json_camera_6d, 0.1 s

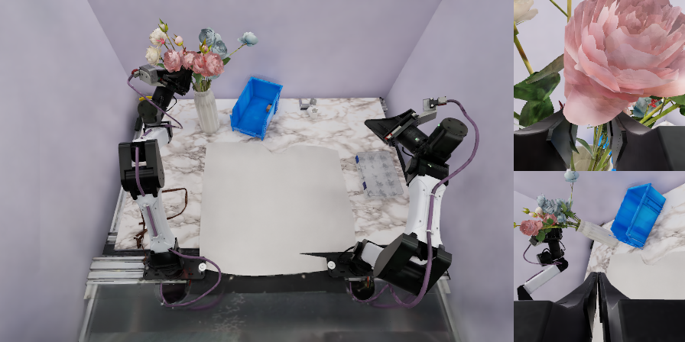R 331 -142 792, -53 -71 47, 50 18 85, 0. L -236 -344 907, 46 -88 -11, 77 46 -44, 28. Camera 970, 1 -49 -87
{"right": {"position": [0.331, -0.142, 0.792], "rotation": [0.685, -0.684, -0.251, 0.495, 0.185, 0.849], "gripper": 0.000}, "left": {"position": [-0.236, -0.344, 0.907], "rotation": [-0.440, -0.113, -0.891, 0.774, 0.456, -0.440], "gripper": 0.028}}

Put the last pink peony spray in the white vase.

{"right": {"position": [0.331, -0.141, 0.792], "rotation": [0.685, -0.684, -0.250, 0.495, 0.186, 0.849], "gripper": 0.000}, "left": {"position": [-0.242, -0.339, 0.903], "rotation": [-0.439, -0.120, -0.890, 0.773, 0.454, -0.443], "gripper": 0.028}}
